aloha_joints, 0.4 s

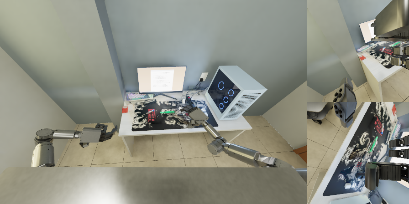R joints -81 77 -137 47 25 48 165, 559 -303 212, 23 15 -96, -97 3 -23, 123, tips -60 -29 152, -103 -169 146, -78 -189 142, -6 -90 64. L joints -90 -75 -126 74 -70 -109 4, 444 380 255, 81 32 -49, 33 -94 -6, 129, tips -62 47 147, -95 192 126, -73 218 119, -11 105 32. Torso joints 289. Base. Camera 57 -1 947, 69 -1 -72, 0 -100 1
[-1.563, -1.302, -2.194, 1.290, -1.222, -1.899, 0.068, 1.00, -0.062, 0.047, 0.147, -0.095, 0.192, 0.126, -0.073, 0.218, 0.119, -0.011, 0.105, 0.032, -1.419, 1.350, -2.389, 0.826, 0.436, 0.836, 2.879, 0.99, -0.060, -0.029, 0.152, -0.103, -0.169, 0.146, -0.078, -0.189, 0.142, -0.006, -0.090, 0.064, 0.289, 0.000, 0.000, 0.000]

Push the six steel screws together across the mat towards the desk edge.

[-1.563, -1.302, -2.194, 1.290, -1.222, -1.899, 0.068, 1.00, -0.062, 0.047, 0.147, -0.095, 0.192, 0.126, -0.074, 0.219, 0.119, -0.011, 0.105, 0.032, -1.419, 1.350, -2.390, 0.826, 0.436, 0.837, 2.879, 0.99, -0.060, -0.028, 0.152, -0.103, -0.170, 0.146, -0.078, -0.189, 0.142, -0.006, -0.090, 0.064, 0.289, 0.018, 0.009, -0.003]
